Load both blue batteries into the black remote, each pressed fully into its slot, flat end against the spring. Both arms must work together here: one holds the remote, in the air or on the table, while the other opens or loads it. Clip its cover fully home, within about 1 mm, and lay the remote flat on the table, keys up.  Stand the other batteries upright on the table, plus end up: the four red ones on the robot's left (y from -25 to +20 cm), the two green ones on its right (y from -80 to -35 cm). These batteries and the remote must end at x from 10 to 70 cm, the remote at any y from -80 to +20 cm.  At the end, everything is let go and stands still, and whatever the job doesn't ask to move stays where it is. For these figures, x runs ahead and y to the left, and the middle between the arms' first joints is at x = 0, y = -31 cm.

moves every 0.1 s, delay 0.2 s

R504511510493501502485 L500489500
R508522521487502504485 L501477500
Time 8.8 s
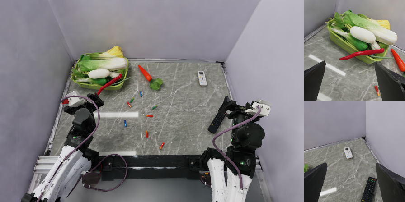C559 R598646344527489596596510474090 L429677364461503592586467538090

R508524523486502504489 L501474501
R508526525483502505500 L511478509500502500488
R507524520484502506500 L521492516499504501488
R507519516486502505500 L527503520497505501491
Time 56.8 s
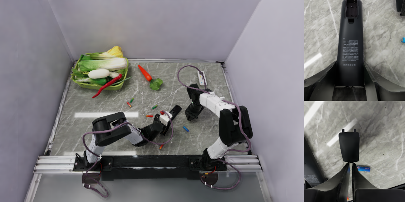C559 R569733361510599510577499436008 L534737358558534574579500438047

R503499503503500499493 L499502500
R503499503503500499493 L499502499
R503499502 L499502499
R503499502 L500502499
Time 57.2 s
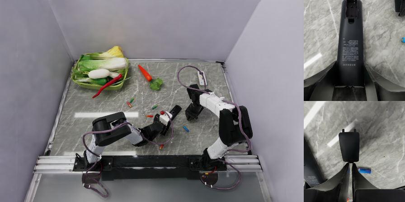C559 R569734362510599511577500436008 L534737358558534574579500438047

R503498502 L499502500
R502497502 L499502499
R501497502 L499502499
R501497501 L499502499
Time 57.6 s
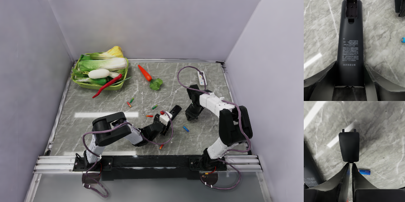C559 R569734362511599512577499436008 L534737358558534574579500438047

R501497501 L499502500
R500497501 L499502499
R500498501 L500502499
L500502499
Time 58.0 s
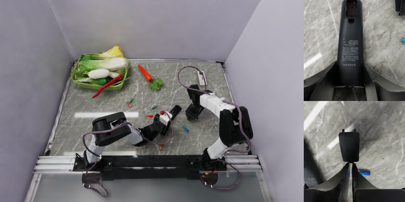C559 R570734363511598514577500436008 L534737358558534574579500438047

L499502500
L499502500
R500505500 L499502500
R500511500 L500502499
R500515500 L500502499
R500517500 L500502499
R499516501 L499502499
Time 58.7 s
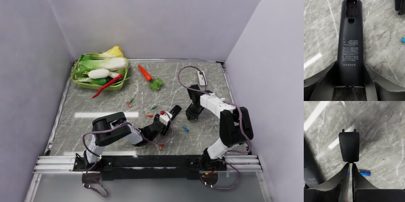C559 R570735362511598515577501436008 L534737358558534574579500438047

R499516501 L499502499
R500514500 L499502500
R500511499 L499502499
R500508499498500500514 L499502499
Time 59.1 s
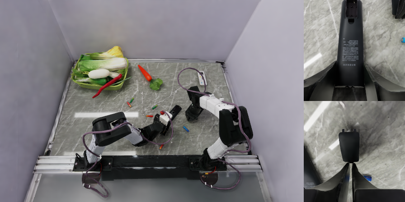C559 R570738363510598516577502436008 L534737358558534574579500438047

R500507498498500500507 L500502499
R500507497497500500505 L499502500
R500507497 L499502500
R500505498 L499502499
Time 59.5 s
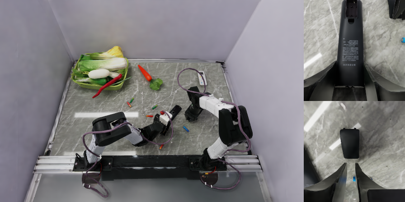C559 R570738363510598516577502436015 L534737358558534574579500438047

R500502499 L500502499
L500502499
R499499500500500501506 L499502499
R499499500500500501506 L499502500
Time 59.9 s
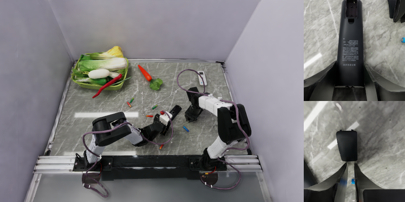C559 R570740363511598513577500436014 L534737358558534574579500438047

R499499500500500500505 L499502500
L499502499
L500502499
L500502499
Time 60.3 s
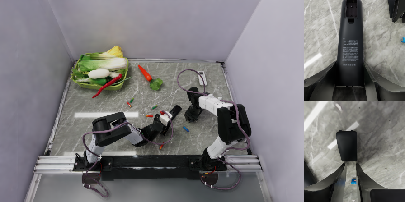C559 R570740363511598513577500436020 L534737358558534574579500438047

R499490500 L499502500
R499482499 L499502500
R499473500 L499502499
R498465502 L500502499
R497468501505492503500 L500502499
R496475496506485505500 L499502499
R496484490506478506507 L499502499
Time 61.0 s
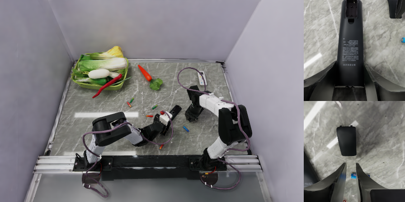C559 R570734363511598514577501437020 L534737358558534574579500438047

R496491486506475506507 L499502500
R495495486506473505508 L499502500
R494494491509473506500 L499502499
R493492495511472506506 L500502499
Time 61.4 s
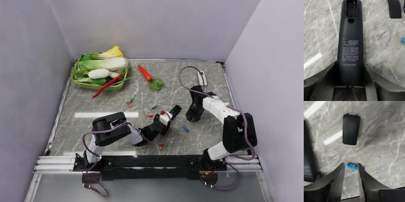C559 R570731359503598519588507454027 L534737358558534574579500438047

R492492496512472506500 L500502499
R493492497513472505506 L499502500
R492493497514472505500 L499502500
R493493497515473504500 L499502499
